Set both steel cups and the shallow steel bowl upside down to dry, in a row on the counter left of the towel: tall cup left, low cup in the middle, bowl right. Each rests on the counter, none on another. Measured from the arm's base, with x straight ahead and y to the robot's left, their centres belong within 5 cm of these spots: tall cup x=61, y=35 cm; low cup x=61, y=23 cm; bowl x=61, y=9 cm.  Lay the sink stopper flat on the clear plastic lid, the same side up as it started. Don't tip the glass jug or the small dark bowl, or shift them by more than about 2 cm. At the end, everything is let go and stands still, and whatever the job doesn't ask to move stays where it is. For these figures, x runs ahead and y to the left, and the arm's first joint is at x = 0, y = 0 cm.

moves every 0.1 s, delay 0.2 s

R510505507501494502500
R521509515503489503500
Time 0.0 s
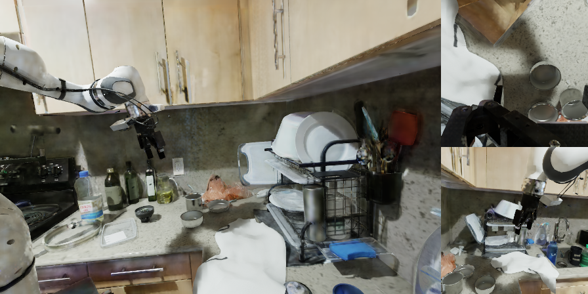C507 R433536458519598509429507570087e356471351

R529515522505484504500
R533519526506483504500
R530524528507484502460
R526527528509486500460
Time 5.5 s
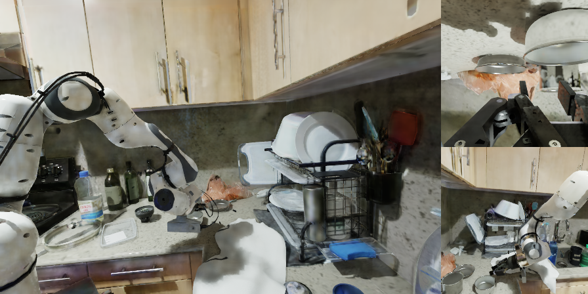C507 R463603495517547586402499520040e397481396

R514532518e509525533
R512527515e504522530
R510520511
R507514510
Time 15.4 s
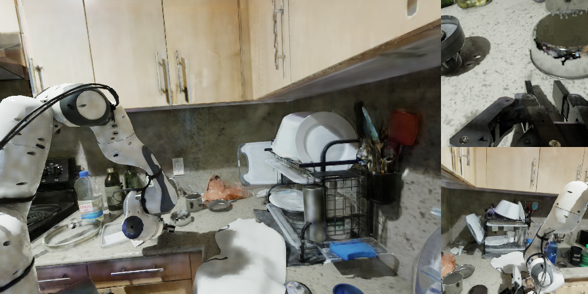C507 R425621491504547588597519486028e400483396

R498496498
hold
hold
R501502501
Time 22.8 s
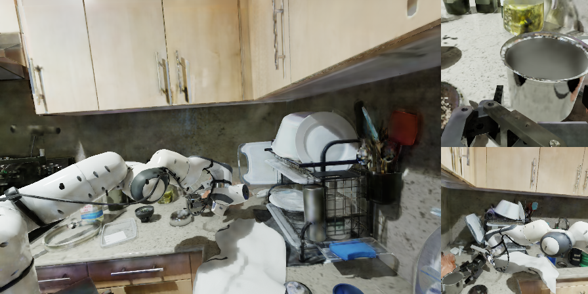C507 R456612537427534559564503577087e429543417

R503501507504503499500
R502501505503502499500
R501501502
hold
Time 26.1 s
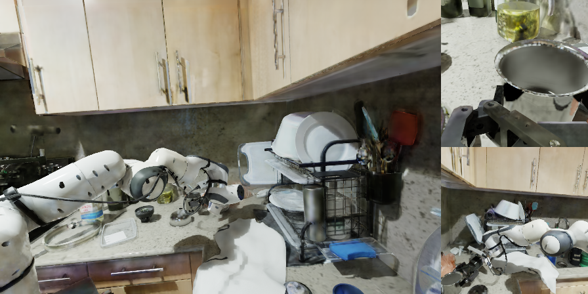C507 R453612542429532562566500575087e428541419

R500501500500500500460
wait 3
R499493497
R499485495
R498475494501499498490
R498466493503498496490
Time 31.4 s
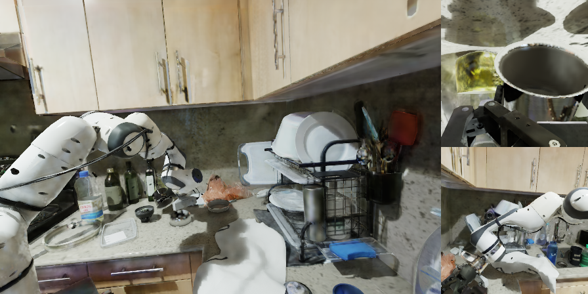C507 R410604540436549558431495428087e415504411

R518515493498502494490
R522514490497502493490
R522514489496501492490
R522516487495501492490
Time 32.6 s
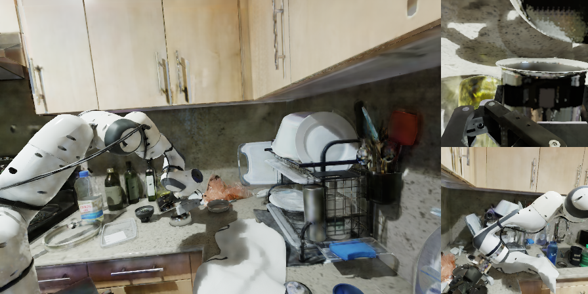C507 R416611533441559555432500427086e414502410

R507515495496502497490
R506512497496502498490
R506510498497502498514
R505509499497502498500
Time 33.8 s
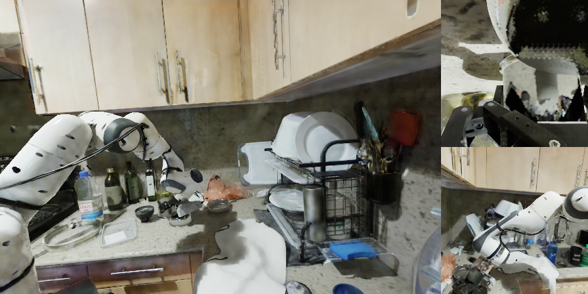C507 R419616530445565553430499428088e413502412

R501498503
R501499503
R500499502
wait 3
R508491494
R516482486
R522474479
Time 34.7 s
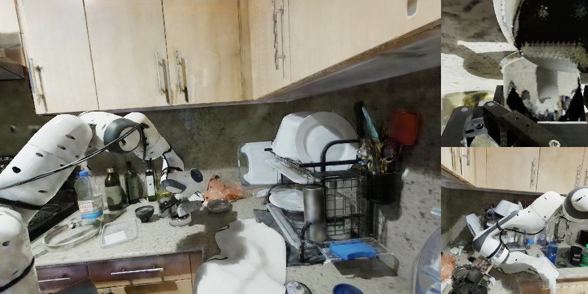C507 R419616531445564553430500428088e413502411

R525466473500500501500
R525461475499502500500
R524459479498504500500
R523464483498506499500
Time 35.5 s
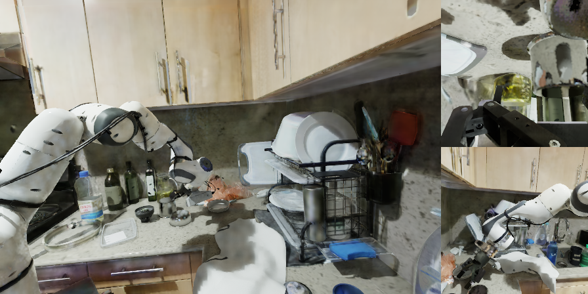C507 R437600528451563560423501436087e414496404

R543497498499511500464
R545499502499511500473
R546501505500512500482
R547503508500512500492
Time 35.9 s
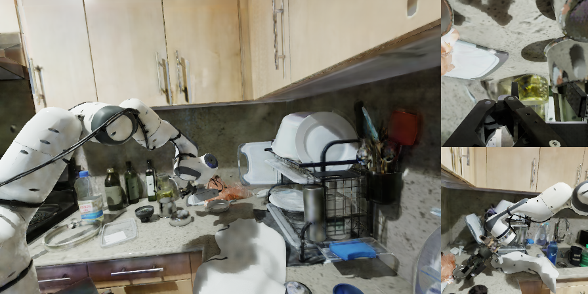C507 R448597526457564563417499444053e414496403

R548504509500512500500
R548505509500511500500
R548505509500511499500
R549507509500511499500
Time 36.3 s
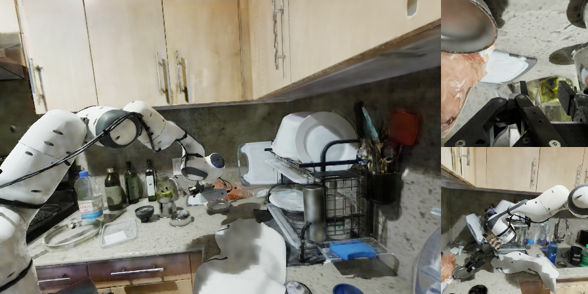C507 R462598527465565568411499455040e417499404

R548509509500512500500
R548511509500512500500
R548513510500512500500
R535510508500508500500
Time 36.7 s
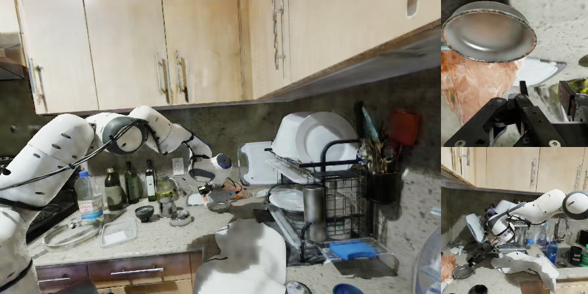C507 R476599529473565571406499465040e421504406

R533510508500507499500
R531509508500507499500
R531508507499507499500
R523507505499505499500
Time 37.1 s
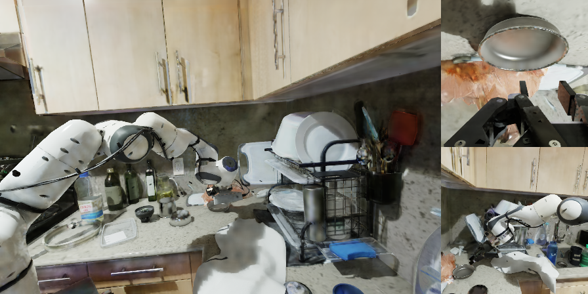C507 R486602530479565573404499474040e424509408

R520507505499505499500
R517507505499504498500
R516507504499504498500
R515506504498503498500
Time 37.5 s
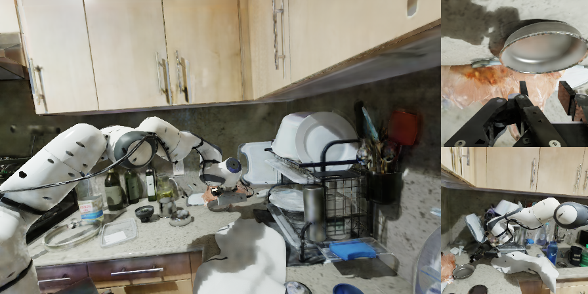C507 R493603531483564575402498479040e426513409

R514506503498503499500
R513506503498503499500
R513506502498503498500
R512506502498503498500
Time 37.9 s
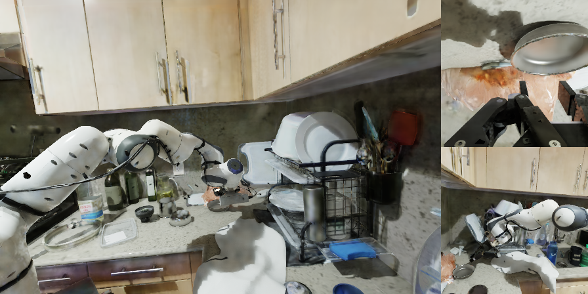C507 R497604532485564575402498482040e426516410

R509505501498502498500
R507505501
R505504500
R504504500
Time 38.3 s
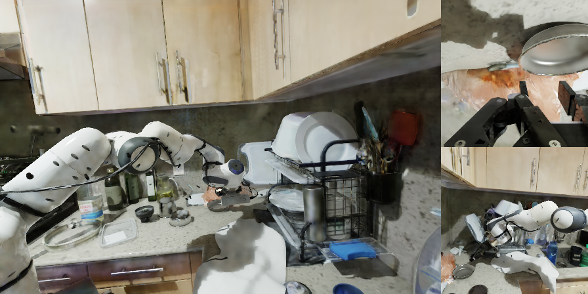C507 R499604533487564576401498485040e427517410

R503504499
R503504499
R502504499
R501503500
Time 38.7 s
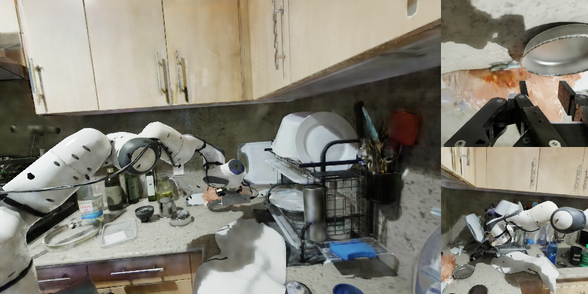C507 R500605533487564575401498485040e427518411

hold
hold
hold
hold
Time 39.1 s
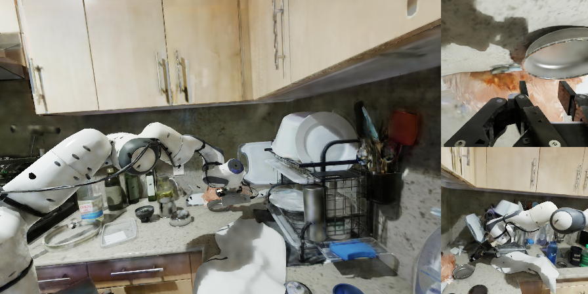C507 R500605533488566575401499485040e427519411

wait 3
R501507510502500500500
R502515520504500501500
R503522528506500501500
R504526534507500501500
R505526531507500501500
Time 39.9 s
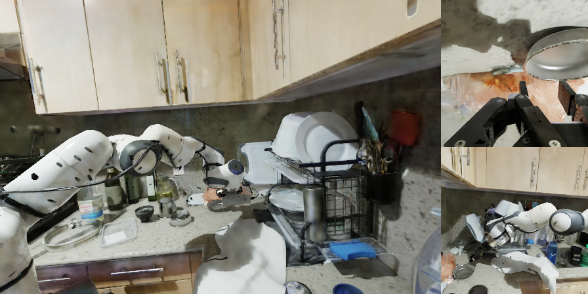C507 R500607535488565575401500485040e427521412

R506524527506500500500
R506519520505500500500
R505514516504500500500
R504506511504500500500
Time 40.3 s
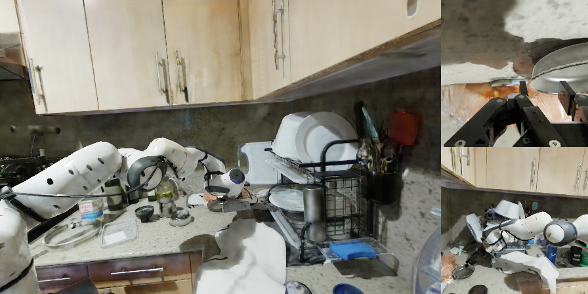C507 R500616541487563577401499484040e428533416

R503500508503500500500
R502497505
R501495504
R500496503502500501460
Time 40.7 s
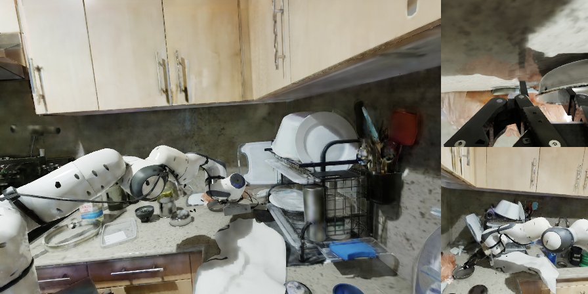C507 R501620544488562578401500485040e428539418

R499497503502500501460
R499498502502500501462
R499499501501500501471
R500499500501500501481
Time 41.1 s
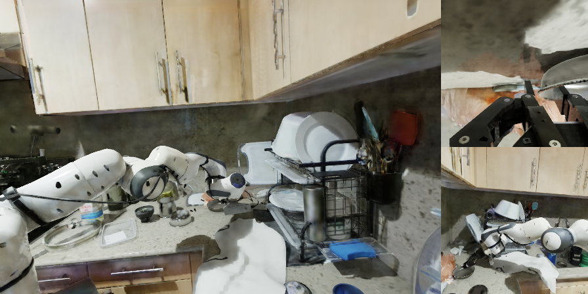C507 R501619545488561578401500485024e428540418

R501499499501500501490
R501500499501500501495
R500501499500500500495
R498492495500500500495
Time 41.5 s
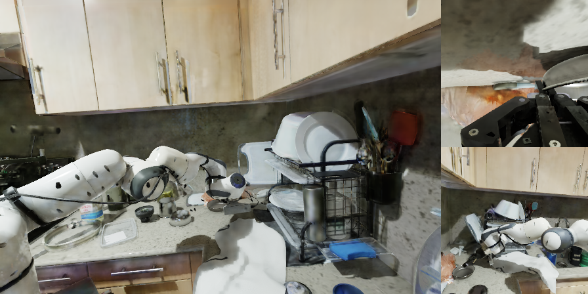C507 R501619545488560579401500485005e429540418

R496482491
R493472486500501503495
R488463481500502506495
R482456476500504512495
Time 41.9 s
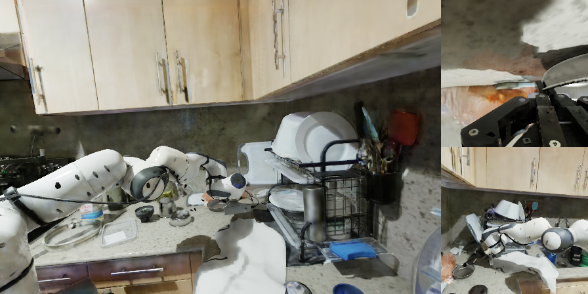C507 R502618545488560579401499486004e429539417

R476453473500506517495
R471453470500508520495
R467454468499508522495
R465456466499508522495
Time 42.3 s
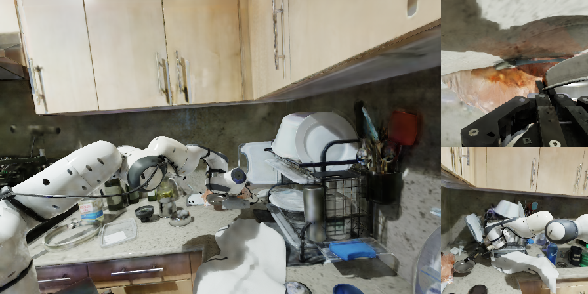C507 R501607542487556582401490491004e429529414

R465456465499508523495
R465456465499508523495
R465457464499508523495
R465457465499508523495
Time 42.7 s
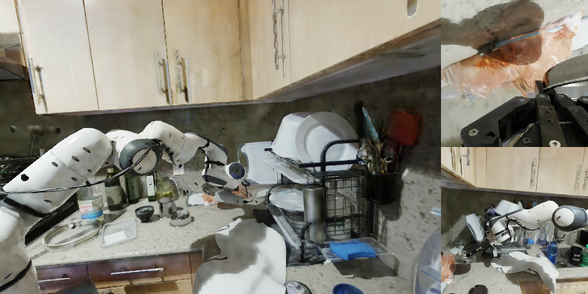C507 R496595537484550585405469500004e428516408

R466457465499509522495
R471468471498506516495
R477480476498503510495
R481489482498501506495
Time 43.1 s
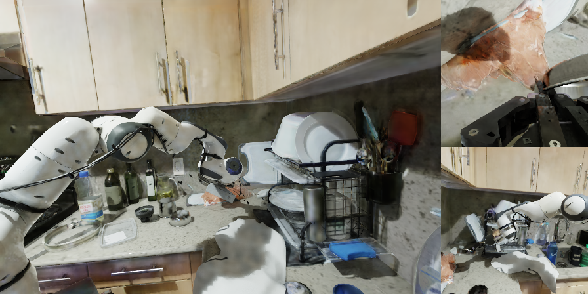C507 R491584531481545587414450507004e426505402

R485495486498500504495
R487496488498500503495
R489495489
R490494490
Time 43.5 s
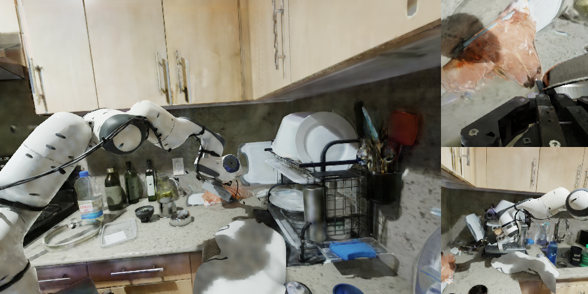C507 R488581529480545587416446509004e423501399

R493495492
R495498495
R498501498
R500503500
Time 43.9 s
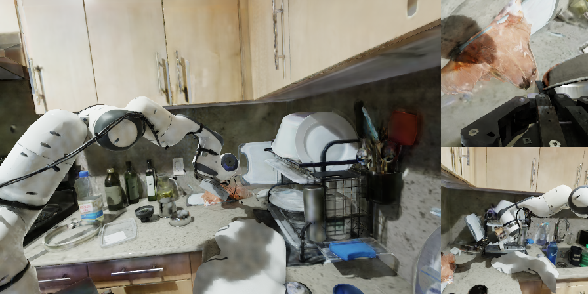C507 R486579526480546587417445510004e422498398

R502503501
R503502502
R503501502
R503501503
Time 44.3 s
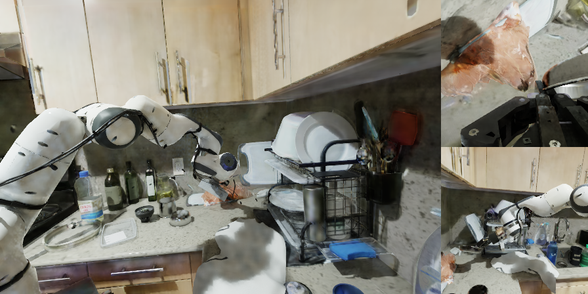C507 R485580526479546586418444510004e421497397

R502501503
R502500503
R502500503
R502500503
R502500503496510519495
R502501503492520538495
R502501503488527552495
R501501503486531558495
R501501503485532561495
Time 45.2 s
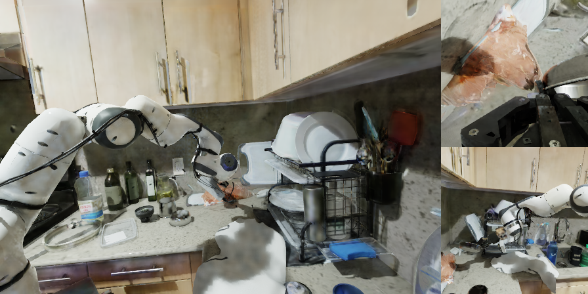C507 R485580525479546587434428522004e421497397

R500501503485533562495
R500500503485533563495
R500500503485534564495
R491500493489525552495
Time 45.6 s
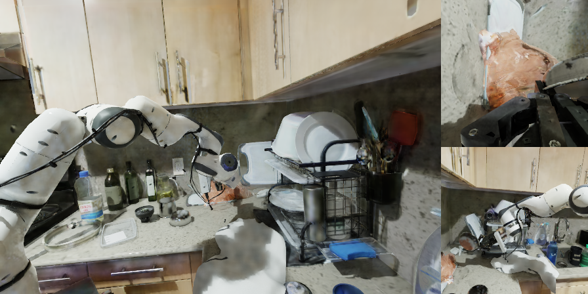C507 R485580526480546587498411546004e420497398

R481500483493517540496
R472501471496511531496
R465501461497508528496
R461498455497507526496
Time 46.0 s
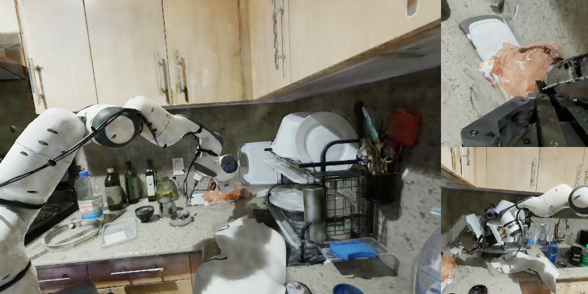C507 R483580525478543587552429548004e420497398

R458495453498507525496
R456494453498507525496
R454494453497507525496
R454496454497507525496
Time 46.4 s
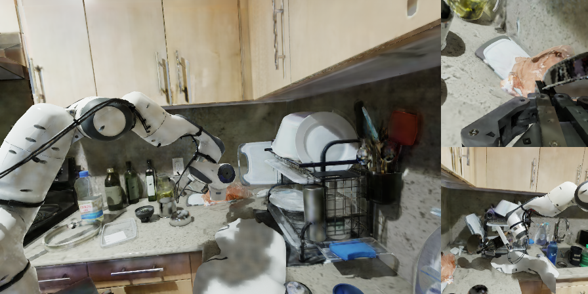C507 R475581514473536589574448543004e417491392

R454497455497506525496
R455500456497506525496
R457504457497506525496
R459510460496505525496
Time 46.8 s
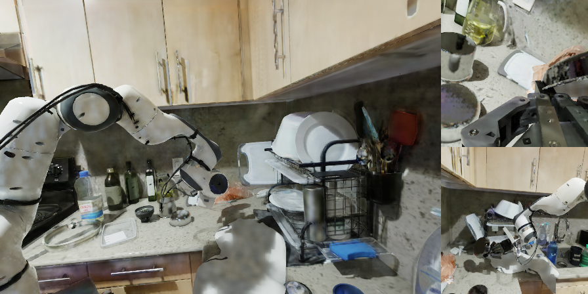C507 R466581505470531590586466539004e413486387

R460515462496505525496
R463521465496504525496
R465525467496503526496
R467528469496503526496
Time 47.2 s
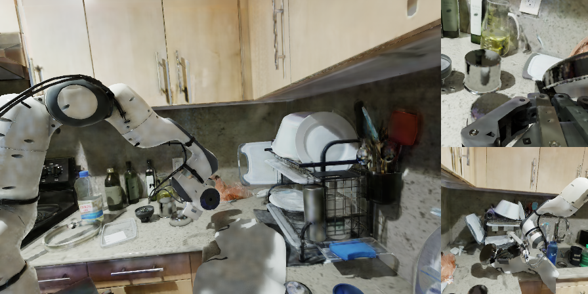C507 R456585495468525591593489536004e411483384

R470530471497503526496
R472533473497503526496
R473534474497503526496
R479534480497502521496
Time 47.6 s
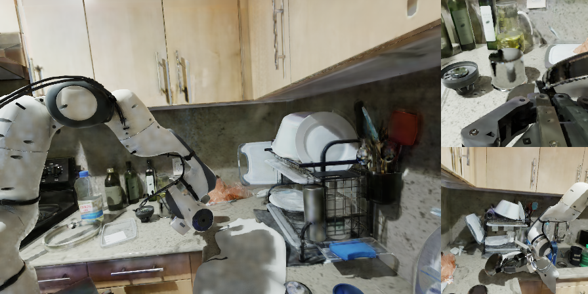C507 R447593486465519592593514533004e414484382

R484532485498501516496
R489526492499501510496
R492520496499500506496
R495511499500500504496
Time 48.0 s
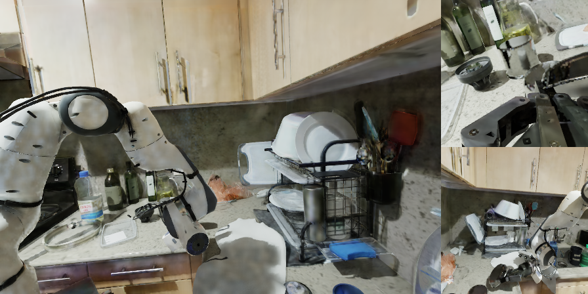C507 R442603480464515592590532530004e420489383

R497504501
R498500501500499501524
R498499500500499501524
R498499500500499501523
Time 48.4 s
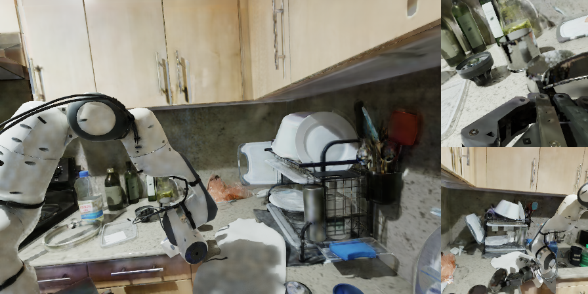C507 R441607480464514592589535530005e423491383

R497500499500499501514
R500505493498499499505
R503509487496499496500
R506512481494498494500
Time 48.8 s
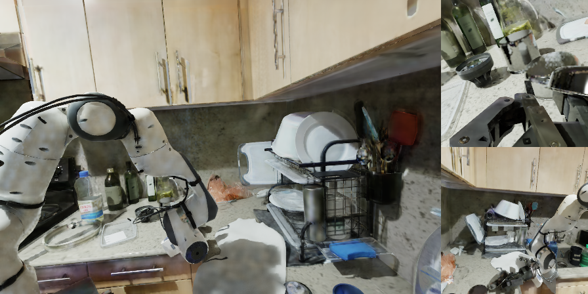C507 R441607480464513592589535530028e423492383

R507515477492498492500
R508516476491498491500
R508515476491498490500
R508513476491497489500
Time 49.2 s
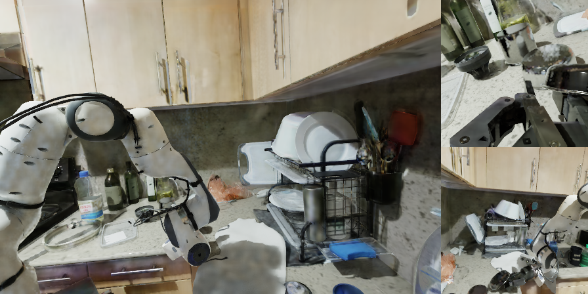C507 R443610476464517592589534529028e423491382

R507512475491497488500
R507512475491497488500
R507512474491497488500
R506512474491497489500
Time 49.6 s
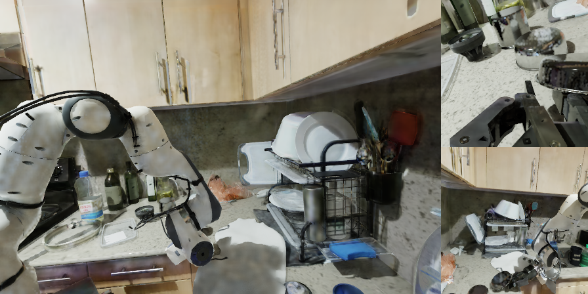C507 R447614469464527589591530528028e423491381

R505512473491497489500
R501509479493497491500
R500507480493498491500
R500507481493498491500
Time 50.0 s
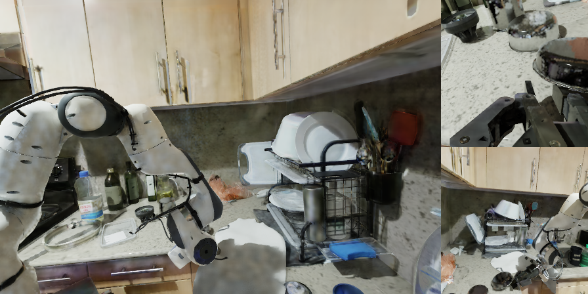C507 R450617464465534587593526527028e422490380

R500506481493498491500
R498504484494497493500
R497502485494497494500
R497501485494498494500
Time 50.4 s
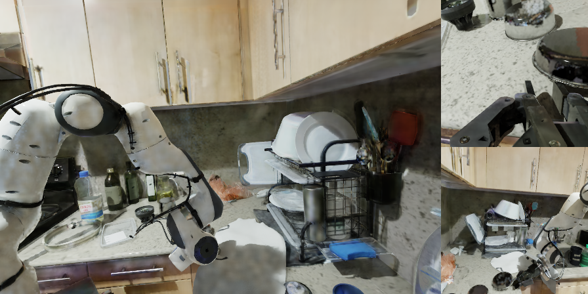C507 R452619461466539586594523527028e421489380

R498500484494498494500
R498500483493498494500
R498500483493498495500
R496500486494499496500
